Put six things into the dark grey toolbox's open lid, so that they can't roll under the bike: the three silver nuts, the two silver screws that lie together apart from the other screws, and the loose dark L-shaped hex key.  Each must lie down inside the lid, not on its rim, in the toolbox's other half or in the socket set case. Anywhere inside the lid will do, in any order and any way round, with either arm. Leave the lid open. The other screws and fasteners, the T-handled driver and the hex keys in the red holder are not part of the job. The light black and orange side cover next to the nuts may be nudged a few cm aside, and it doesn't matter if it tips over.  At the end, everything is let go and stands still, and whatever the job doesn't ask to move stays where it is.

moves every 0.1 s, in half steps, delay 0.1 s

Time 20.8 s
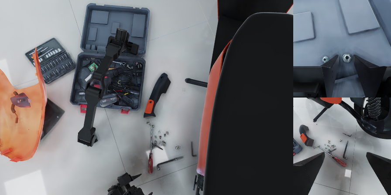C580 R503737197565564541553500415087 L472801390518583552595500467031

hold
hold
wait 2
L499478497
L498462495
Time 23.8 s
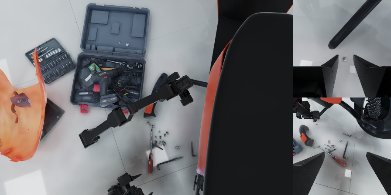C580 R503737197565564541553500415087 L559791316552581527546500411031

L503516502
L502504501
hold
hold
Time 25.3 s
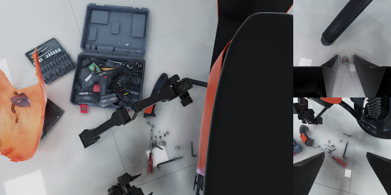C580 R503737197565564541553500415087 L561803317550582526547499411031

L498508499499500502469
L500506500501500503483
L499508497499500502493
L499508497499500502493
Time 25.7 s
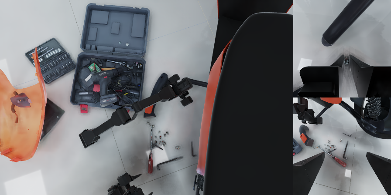C580 R503737197565564541553500415087 L561803318550582527547500412008

L499508497499500502493
L499506497
L498506499
L498506499
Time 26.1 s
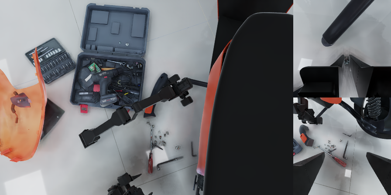C580 R503737197565564541553500415087 L561803318550582527547500412008

hold
L498482499
L497460498501500498493
L488424505504500493493
L483392511507500488493
L457390536506492490493
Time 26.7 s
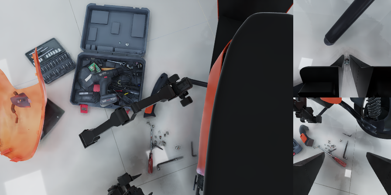C580 R503737197565564541553500415087 L559792318551581527547500412008

L435402555501484494493
L417436575499476497493
L410462585500474500493
L406482587500474500493
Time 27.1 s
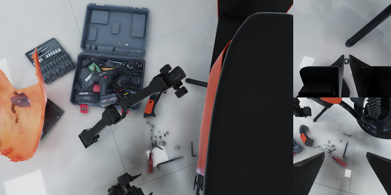C580 R503737197565564541553500415087 L544780331548581534558500419008

L405488589499474502493
L404490586500474500493
L401490587500474500493
L400490586500474500493
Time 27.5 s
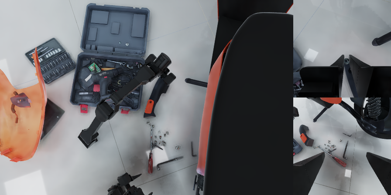C580 R503737197565564541553500415087 L524779348540582541572500430008

L401488584499474502493
L398488581499474502493
L396490577500474500493
L391490572500474500493
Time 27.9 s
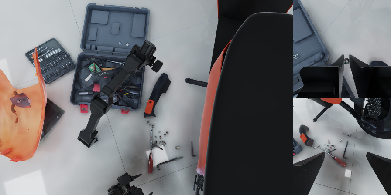C580 R503737197565564541553500415087 L503779364531584546583500444008

L390490570500476500493
L388490566500476500493
L386492560501476498493
L384490557501476498493
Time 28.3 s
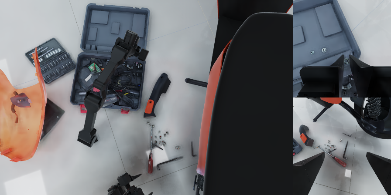C580 R503737197565564541553500415087 L481779377521584549592500460008

L383488554500476500493
L381494553500474500493
L382502551500472500493
L405526548500480500493
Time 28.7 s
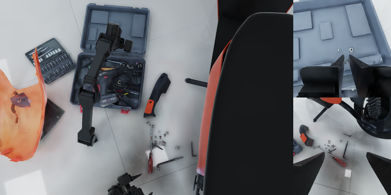C580 R503737197565564541553500415087 L457780387513585551597500476008

L427548544499486502493
L465564531497494501493
L490570522
L504556514
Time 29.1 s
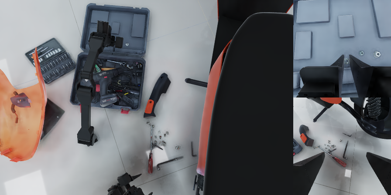C580 R503737197565564541553500415087 L447794393508587549598500483008

L503540511500500500493
L501524507
L500516504
L500504504503500499525
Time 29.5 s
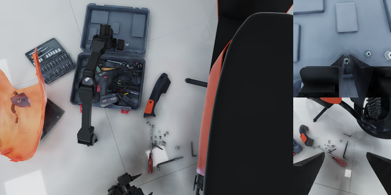C580 R503737197565564541553500415087 L448801394509587549598500482008

L500498504503500499525
L499496502501500498522
L503496499
L507498499
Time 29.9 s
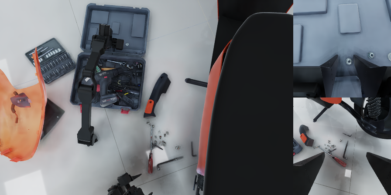C580 R503737197565564541553500415087 L447801394508587549599500483032

L504498500
L504496500
hold
hold
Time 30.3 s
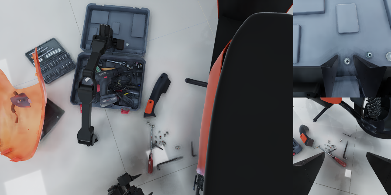C580 R503737197565564541553500415087 L448801394509587549598500482032

hold
L497478498
L497456494503500499500
L503418483507500499500
L506392473510500499500
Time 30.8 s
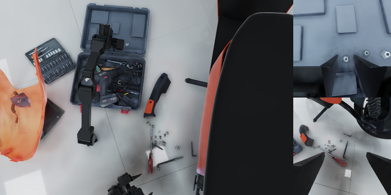C580 R503737197565564541553500415087 L448794392510586550598499482032

L526402441508514502500
L541422413504528505500
L557462392500536504500
L565484387498538503500
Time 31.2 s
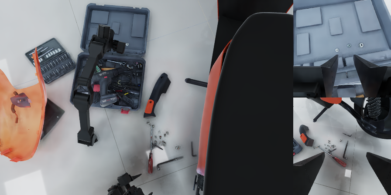C580 R503737197565564541553500415087 L456778377517585550594502466032

L565496387500538504500
L567496388500538504500
L568496387500540504500
L568496387499538506500
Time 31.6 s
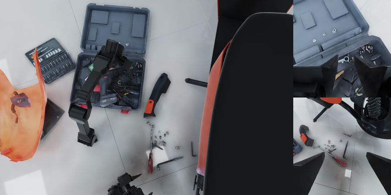C580 R503737197565564541553500415087 L470778354527586542581503442032

L568498387499538506500
L567496388500538504500
L566498386500538504500
L566498386500538504500
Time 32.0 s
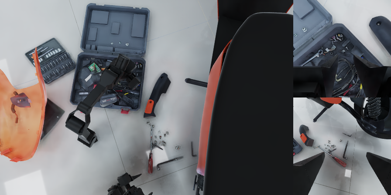C580 R503737197565564541553500415087 L485777328535588531560504420032

L568496387500538504500
L568496387497538505500
L565498387497538505500
L568498387500540504500
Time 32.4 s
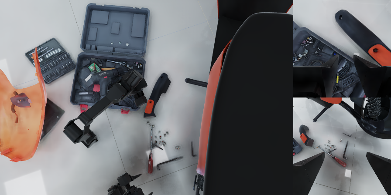C580 R503737197565564541553500415087 L497777307539590521539504408032

L568498387500540504500
L567496388500538504500
L567496388498536503500
L569496387498538503500
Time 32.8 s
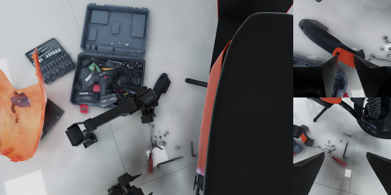C580 R503737197565564541553500415087 L513777282540592507509504400032

L569496387498538503500
L568498387498538503500
L568498387498538503500
L570498386500538504500
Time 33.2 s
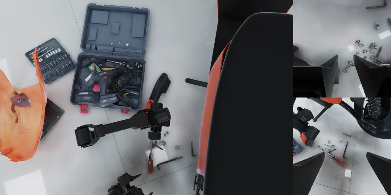C580 R503737197565564541553500415087 L525778261537593496485502401032

L571500388500540504500
L570506390498542503500
L570526402498536503500
L571540414499530502500
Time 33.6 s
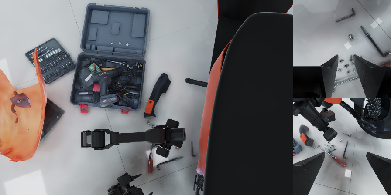C580 R503737197565564541553500415087 L541782237530594484456499410032

L557550442500516500500
L545554468
L532544488
L523530496
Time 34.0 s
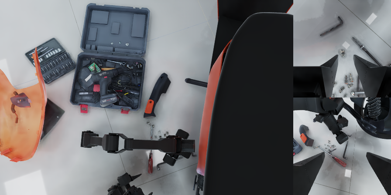C580 R503737197565564541553500415087 L548792230529594482452498412032

L512512500
L505500503
L502496501
L502496501
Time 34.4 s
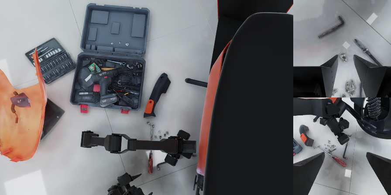C580 R503737197565564541553500415087 L549794230529594483452499412032

L503496502
L503496504
L502496501
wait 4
L502514501500496500500
L503530502500492500500
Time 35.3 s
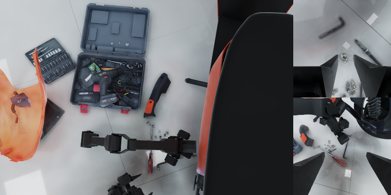C580 R503737197565564541553500415087 L549794230530594483453499412032

L503538504500490500500
L501540503499488502500
L500532500500490500500
L500524500500494500500
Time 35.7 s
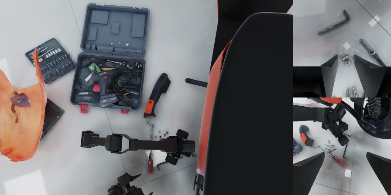C580 R503737197565564541553500415087 L549801231531594485460499408032

L500518500
L500512500
L498508499499498502468
L498506499499498502468
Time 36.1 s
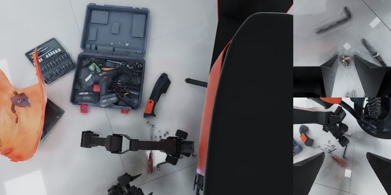C580 R503737197565564541553500415087 L550803231532594486461499408018

L497496496500498500483
L496500495500500500488
L497502498499500502488
L497504501499500502488
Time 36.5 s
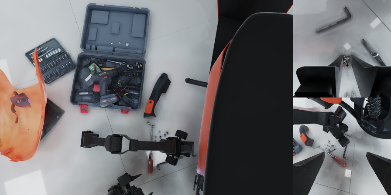C580 R503737197565564541553500415087 L550803230532594486461500408013

L497504501
L498504499
L498504499
hold
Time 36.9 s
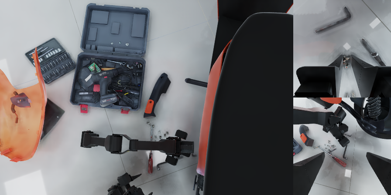C580 R503737197565564541553500415087 L549803230532594486461499408013

L493482501
L486460504
L476424514
L471398523
L461400554502490497490
